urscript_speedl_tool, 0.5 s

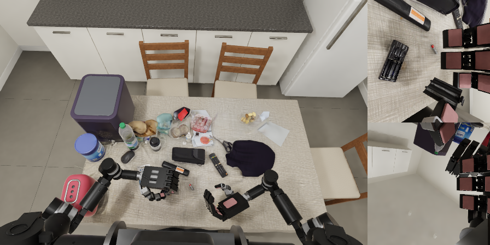R 165 1170 215, -81 41 42, -58 -68 -45, 60, tips -27 91 160, -22 152 178, -29 173 153, -25 194 127. L -80 1199 199, 44 22 -87, -86 -19 -48, 24, tips -19 -99 157, -25 -139 155, -40 -139 115, -40 -158 90. Camera 1371, 0 88 47, 100 0 0

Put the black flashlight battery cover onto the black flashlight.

speedl(in_tool([0.011, 0.019, 0.047, 0.01, -0.01, 0.01]), a=5) # right
rq_move(127) # right
set_thumb([0.000, 0.000, 0.000]) # right
set_index([0.000, 0.000, 0.000]) # right
set_middle([0.000, 0.000, 0.000]) # right
set_ring([0.000, 0.000, 0.000]) # right
speedl(in_tool([0.012, -0.032, -0.015, 0.00, 0.26, -0.13]), a=5) # left
rq_move(207) # left
set_thumb([0.000, 0.000, 0.000]) # left
set_index([0.000, 0.000, 0.000]) # left
set_middle([0.000, 0.000, 0.000]) # left
set_ring([0.000, 0.002, -0.001]) # left
